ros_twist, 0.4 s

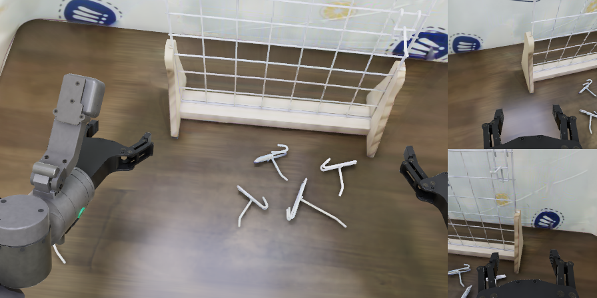R 471 -219 231, 96 16 -25, 17 -99 2, 72. L 466 216 211, 80 -16 -58, -17 -98 4, 72. Camera 131 36 905, 42 4 -90, 10 -100 0

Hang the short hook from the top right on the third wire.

right_twist: {linear: {x: 0.046, y: 0.052, z: 0.064}, angular: {x: 0.02, y: -0.12, z: -0.15}}
right_gripper: {position: 0.039}
left_twist: {linear: {x: 0.000, y: 0.000, z: 0.000}, angular: {x: 0.00, y: 0.00, z: 0.00}}
left_gripper: {position: 0.072}
